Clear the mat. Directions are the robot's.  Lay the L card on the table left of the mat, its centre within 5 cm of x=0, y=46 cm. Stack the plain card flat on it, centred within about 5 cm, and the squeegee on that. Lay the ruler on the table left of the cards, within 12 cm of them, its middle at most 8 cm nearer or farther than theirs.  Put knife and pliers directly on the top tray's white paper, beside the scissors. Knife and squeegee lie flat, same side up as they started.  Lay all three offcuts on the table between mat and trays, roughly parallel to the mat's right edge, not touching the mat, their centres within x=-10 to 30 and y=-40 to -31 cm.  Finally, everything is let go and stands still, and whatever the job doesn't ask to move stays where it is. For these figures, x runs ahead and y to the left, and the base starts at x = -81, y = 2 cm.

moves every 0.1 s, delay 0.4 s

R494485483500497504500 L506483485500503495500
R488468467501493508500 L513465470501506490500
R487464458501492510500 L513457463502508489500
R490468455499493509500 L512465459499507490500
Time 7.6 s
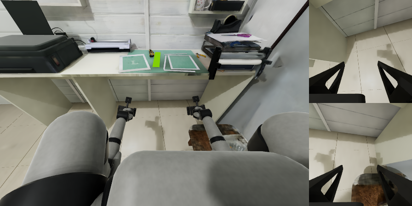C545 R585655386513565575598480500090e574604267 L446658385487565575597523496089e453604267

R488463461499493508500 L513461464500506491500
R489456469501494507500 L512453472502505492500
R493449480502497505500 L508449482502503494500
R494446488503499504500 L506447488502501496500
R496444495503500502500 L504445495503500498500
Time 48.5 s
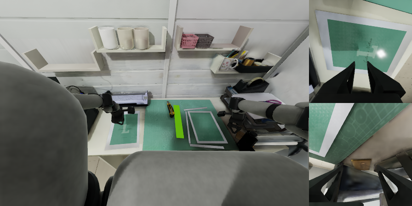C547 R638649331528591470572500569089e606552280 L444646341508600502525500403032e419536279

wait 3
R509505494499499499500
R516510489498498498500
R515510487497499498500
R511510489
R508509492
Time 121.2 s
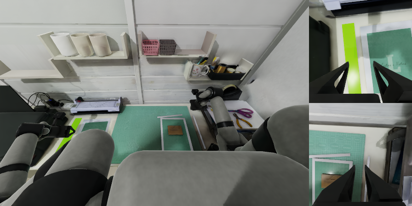C546 R574637367496593538600500509025e582597275 L367648324499589545600502499065e421583237

L527501497499504500500
L527502496499504500500
L532500497499506500500
L540500498499508500500
L526501497499504500500
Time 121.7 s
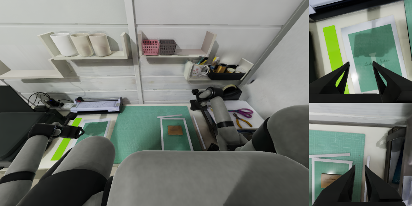C546 R574637367496593537600500509025e582597275 L383649324503590544599502489062e423585230

L527500497499504500495
L533500497498506500495
L541500498498508500500
L527501497499504500500
L528502496499504500500e505504495
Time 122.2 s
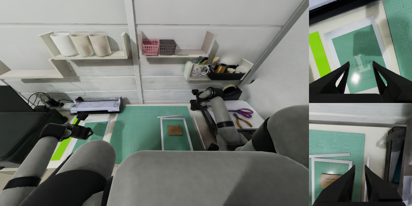C546 R574637367496593537600500509025e582597275 L397649323506590542598503480061e425587226

L534501497498506500500
L543501498498508499500
L527501497499505500500
L526501497499505501500
L532501497498506501500
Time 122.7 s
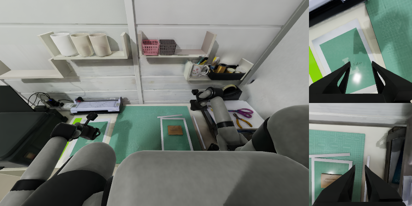C546 R574637367496593537600500509025e582597275 L412648323509591540595504470057e426587224

L541500497498508500500
L526498498499505501500
L526497500500505501495
L531497500500506502495
L540497499499508501500
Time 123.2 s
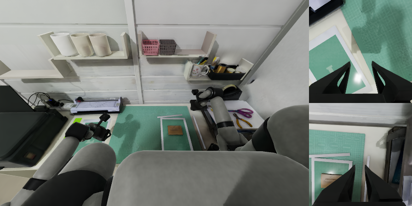C546 R574637367496593537600500509025e582597275 L428649322513592536592502460057e427588223

L525497500499505501500
L524496501500505501500
L530497500500506502500e488488517
L540497499499508501500e482482525
L524496501499506501500
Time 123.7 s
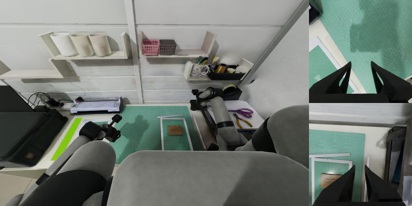C546 R574637367496593537600500509025e582597275 L444650321516593533587502451053e426588226

L523494503500506501495
L532496500500507501495
L538496499499508501500
L523494503500505501500
L522494505501504501500
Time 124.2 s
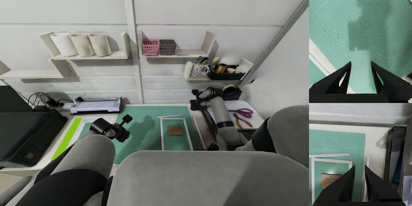C546 R574637367496593537600500509025e582597275 L458650321517594531582503443052e422584234

L530497501500506501500
L539497500499507500500e507499527
L522495505501504501500e502495523
L522494506501504501495
L530497503500506501495
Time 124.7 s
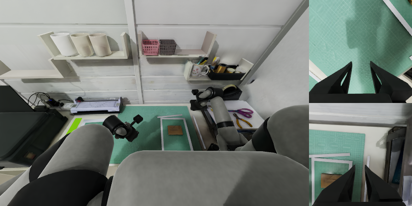C546 R574637367496593537600500509025e582597275 L473649320520594527575503434048e422584244

L540497500499507500500
L525495503500505500500
L525495504501505500500e511501519
L530498501499506501500e515502523
L539497500499507500500
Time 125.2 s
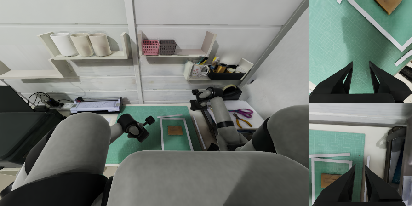C546 R574637367496593537600500509025e582597275 L489649320521595523567503426043e426586254

L528494503500505500500
L527496502500505500495
L531498501500506501495
L539497499499507500500
L528495501500505500500
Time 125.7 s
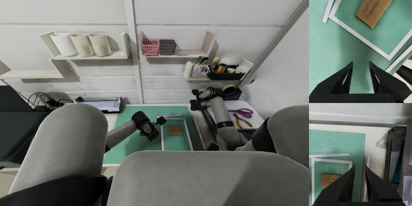C546 R574637367496593537600500509025e582597275 L504649320523595519559502420043e434588264

L527496502500505501500
L531498499499506501500
L540497498499507500500
L529495500500505500500
L528496499499506500495
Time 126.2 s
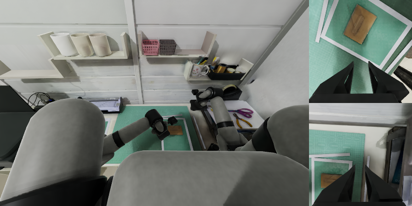C546 R574637367496593537600500509025e582597275 L518648321523596516552502414039e444591272

L532498498498507500495
L539497498498507500500
L529494500500505500500
L528495499500506500500
L531498498499507501500
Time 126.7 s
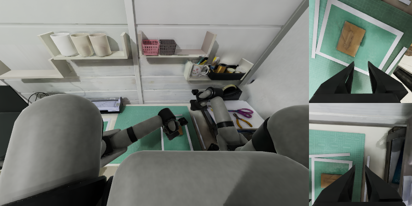C546 R574637367496593537600500509025e582597275 L533649321523596513543502410035e455591279

L534498498498507500500
L532493500499505499500
L520502500500504500500
L514509497500503500500e511490508
L510511497e508491507
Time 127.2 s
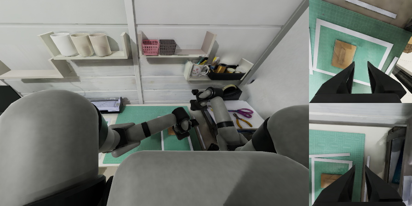C546 R574637367496593537600500509025e582597275 L548649320523597508533500406034e467589287

L506508500500501500500
L508504500
L507504498499502500500
L506504497
L506504498
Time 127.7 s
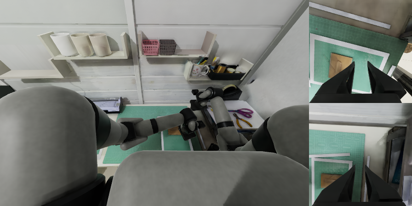C546 R574637367496593537600500509025e582597275 L556652320523597507529500404034e475585291

L507504498
L505503497499502500500
L504500497e502495503
L502499497
L502498498
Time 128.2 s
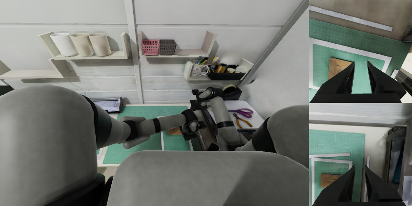C546 R574637367496593537600500509025e582597275 L558655321523597507527500404034e477584292

L502499497
L502499497
L501499498
hold
hold
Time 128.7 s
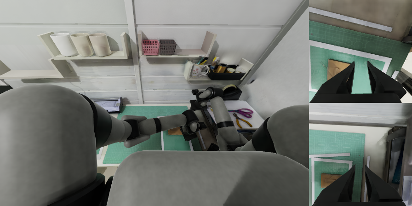C546 R574637367496593537600500509025e582597275 L559656321523597506526499403034e478583293

hold
L499505499
L499509498
L498508499
L499507500
L500507500
L499506500
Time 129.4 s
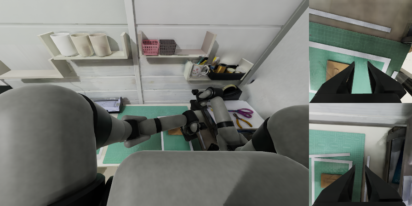C546 R574637367496593537600500509025e582597275 L559657320524597505526499403034e478583293

L500506499
L501506499
L500507498
L500506499
L499505499
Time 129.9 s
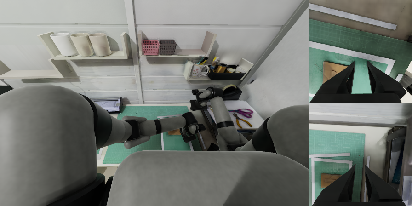C546 R574637367496593537600500509025e582597275 L559660320523597506526500403034e479584292

L498504498
L498503497
L497503497
L497503497
L498503498
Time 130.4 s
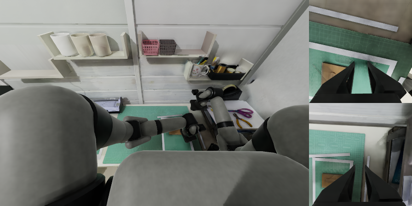C546 R574637367496593537600500509025e582597275 L560661321524597507526500403034e479584292

L498503498
L498502498
L498502498
L498503498
L498503497
L497503497
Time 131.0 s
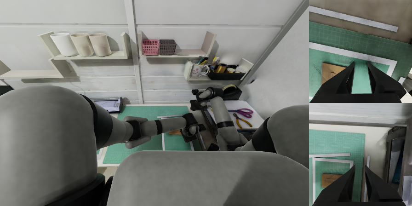C546 R574637367496593537600500509025e582597275 L560661321524597507525500403034e479584292

L497503498
L492502497
L486503497
L476503498
L469503499
L460503499
L455504499
L463504500
L462504500
L459503498
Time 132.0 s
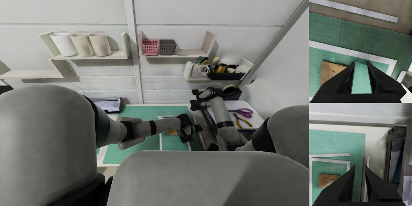C546 R574637367496593537600500509025e582597275 L553661320526596506525499403034e472584291

L462503499
L461503500500498502500
L459502498
L463503498
L462503499499499503500
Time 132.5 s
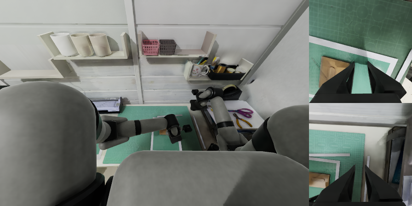C546 R574637367496593537600500509025e582597275 L538661319526596507525500403034e457581290

L459502498
L462502498
L461503499
L459502498
L461502498
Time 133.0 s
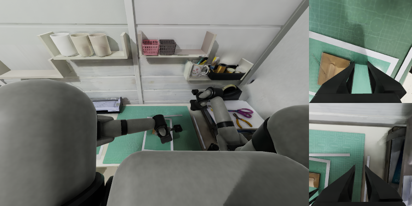C546 R574637367496593537600500509025e582597275 L523661319526596507526500403034e445575287

L460503499500498503500
L460502497
L462502497
L465502498
L470502498
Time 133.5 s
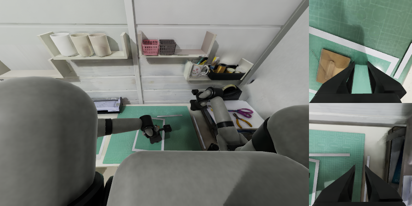C546 R574637367496593537600500509025e582597275 L508661319526596507526500404034e435567283

L472502497
L476502497
L479502497
L483502497
L484502497
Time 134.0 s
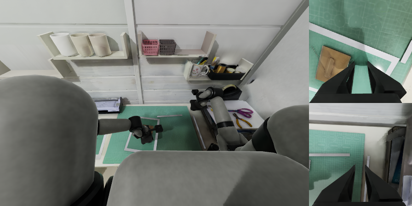C546 R574637367496593537600500509025e582597275 L495661318526596508527501404034e428561279

L485502497
L484502498
L484502497
L485502497
L488502498
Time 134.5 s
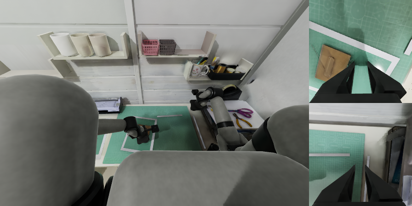C546 R574637367496593537600500509025e582597275 L490661318526596508527501404034e426558278

L491502498
L492502498
L492502498
L492502498
L492502498
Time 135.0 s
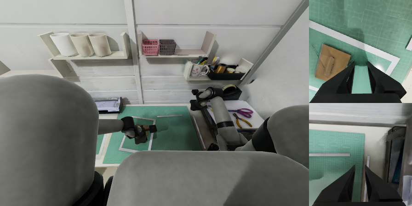C546 R574637367496593537600500509025e582597275 L487661318525596508527501404034e425556277

L493502498
L493502498
L493502498
L494502498
L494502498
L494502498
L494502498
L494502498
L494502498
L494502498
L494502498
L494502498
L488502498
L483502497499499501500
L474502497499498502500
L468502497499497502500
L461502497499497502500
L456502496499497502500
L464502497500497502500
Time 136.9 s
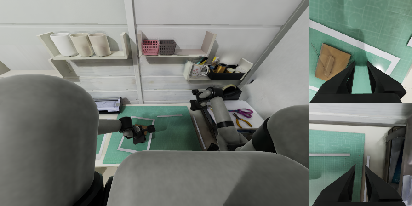C546 R574637367496593537600500509025e582597275 L484661318526596508527501404034e423555275

L465502497500497502500
L464502496
L466502496
L463502497499497502500
L461502497499497502500
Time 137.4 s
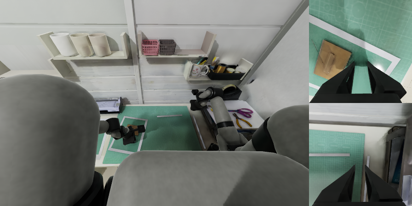C546 R574637367496593537600500509025e582597275 L469661317525596509531501405034e419548270

L464502497499497502500
L465502496499497502500
L465502496500497501500
L468502496
L466502496499498501500
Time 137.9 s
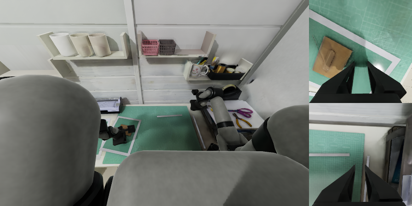C546 R574637367496593537600500509025e582597275 L454661316525596509533501406034e417544266

L466502496499498500500
L468502496499497502500
L468502495499497502500
L469502496
L471502496500498501500
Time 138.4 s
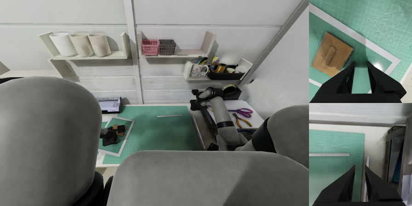C546 R574637367496593537600500509025e582597275 L439661315525596510536501407034e415540263

L468502495499497501500
L470503496
L472503497500498500500
L472503495500497501500
L473503496
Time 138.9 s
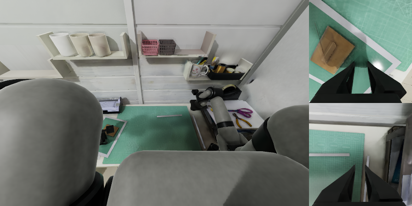C546 R574637367496593537600500509025e582597275 L423661314523597511540501408034e414539261

L475503496499498500500
L479503496
L486502498499499499500
L487502499e497506497
L492502501e497506497
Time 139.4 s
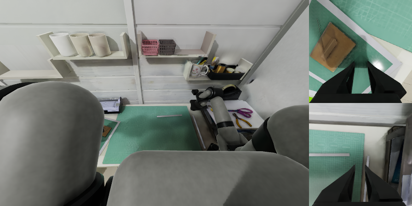C546 R574637367496593537600500509025e582597275 L408661313522597512543502410034e414540260

L496503498500500499500
L500502498
L498502499
L497502500500499499500
L496502500
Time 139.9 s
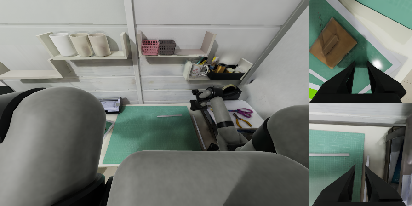C546 R574637367496593537600500509025e582597275 L398661313521597512545502411034e413542259

L497501501
L500501502
L504501503
L506502504
L506501505
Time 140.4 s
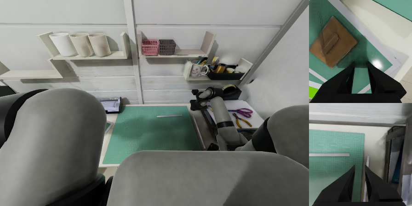C546 R574637367496593537600500509025e582597275 L394661311520597512545501411034e413543259

L506501504
L507501504
L507501505
L507501504
L507502503
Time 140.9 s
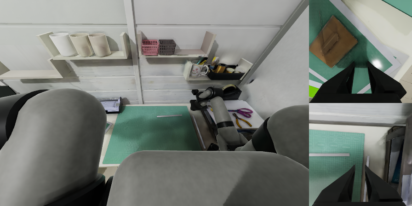C546 R574637367496593537600500509025e582597275 L393661311520597511546501411034e413543259

L506502503
L506502503
L506501503
L506501503
L506501503
L502502501501497499500
L498502499501494499500
L492502496500492499500
L488502494500491500500
L487502492499492501500
L490502492499494501500
L490502492499494501500
L491502492499494501500
L491502492499495501500
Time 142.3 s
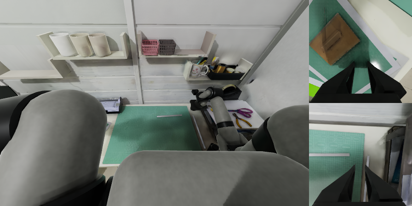C546 R574637367496593537600500509025e582597275 L390661311521597515555501416034e413544259

L491502492499495501500
L492502492499495500500
L494502493
L496502494
L499502496
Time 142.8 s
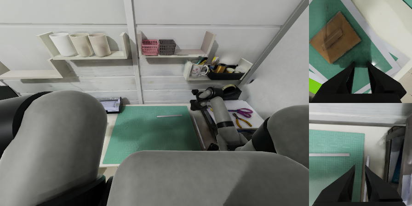C546 R574637367496593537600500509025e582597275 L387661309520597516562501421034e412544259

L500502496
L499502496
L499502496
L499502496
L500502496
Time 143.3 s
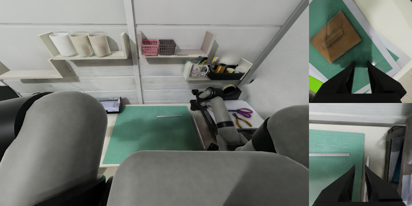C546 R574637367496593537600500509025e582597275 L385661308519597517564501423034e412544258

L500502496
L500502496
L500502496
L500502496
L500502496
L504502497500498501500
L509502499500495501500
L516502500499492500500
L523502502499491499500
L527502505500491498500
L527502507501492497500
L525502506500494498500
L522502505500496498500
L520502505501497497500
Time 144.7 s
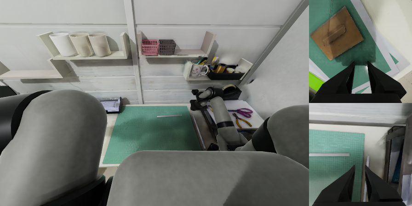C546 R574637367496593537600500509025e582597275 L387661308514597518574502432034e412541258

L518503504501497498500
L519503504500497498500
L520503504500497498500
L521503504500497497500
L519503503500499497500
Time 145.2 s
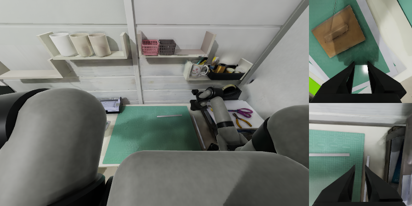C546 R574637367496593537600500509025e582597275 L393661310512597520580502441034e412540258

L516503502
L513503502
L513503502
L513503502
L513503502
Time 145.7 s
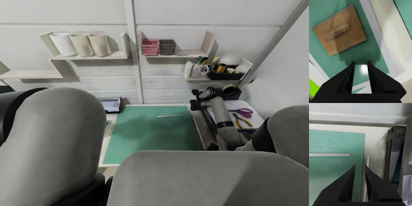C546 R574637367496593537600500509025e582597275 L395661311511597521583502445034e412540258

L513502502
L513503501
L513503502
L513503501
L511502501
L511503501
L511503501
L510502501
L510502501
L510502501
L510503501
L510503501
L510502501
L510502501
L510502501
L510502501
L507502499500498498500
L503502497500496498500
L499502494500495499500
L495502492500495500500
L493502491499495500500
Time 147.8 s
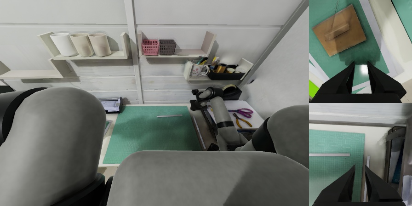C546 R574637367496593537600500509025e582597275 L396661311512597521584502445034e412540258

L493502491499496500500
L491502490499496501500
L489502489498495501500
L487502488498495501500
L487502488498496502500
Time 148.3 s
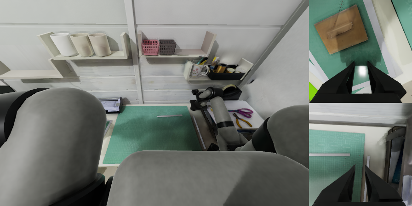C546 R574637367496593537600500509025e582597275 L396661311513596523587500451034e412540258

L490502490498497502500
L493502491
L493502492
L493502492
L493502491
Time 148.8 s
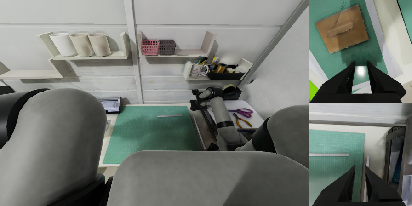C546 R574637367496593537600500509025e582597275 L394661310512596524590500455034e412540257

L493502492
L493502492
L493502491
L493502492
L493502492
L493502492
L493502492
L493502491
L497502493498496501500
L500502494498494501500
L504502496498493501500
L507502497499493501500
L509502498499495501500
L510502499499497499500
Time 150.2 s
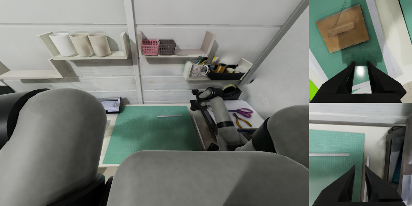C546 R574637367496593537600500509025e582597275 L394661310511596524591500459034e412540257

L512503500499497498500
L514502501500496498500
L517502502500496498500
L515503501500497498500
L511502501
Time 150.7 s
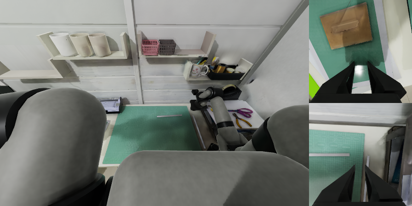C546 R574637367496593537600500509025e582597275 L394661310506597524595502468034e412539257

L509502500
L510503500
L509503500
L509502500
L509502500
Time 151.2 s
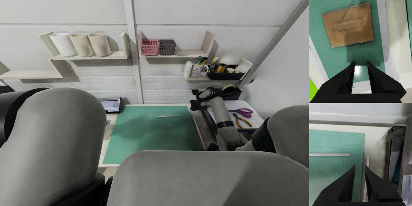C546 R574637367496593537600500509025e583597275 L396661310505597525596502473034e412539257

L509502500
L509502500
L509502500
L509502500
L509503500
L509503500
L509502500
R492501487501493500500 L509500500
R484503474501486500500 L509497500
R486505476500488501500 L508497500
R490506476500489501500 L503493500
R484503473501485501500 L500488500
R486503478501488501500 L500488502
R489506477500489501500 L496475503
R486503476501487501500 L495462505
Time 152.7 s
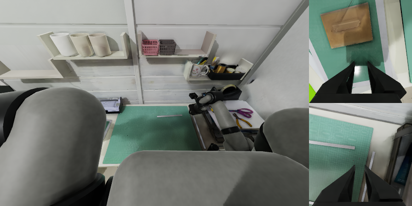C546 R570638359491593536597500524025e589597268 L399661310506597525596501473034e412538257

R485503476500487501500e519489486 L494461506
R486505473500487501500 L492475506
R483504471501485501500 L496489503
R487504476500488500500 L498495502
R489504477500489500500e523474496 L499496502
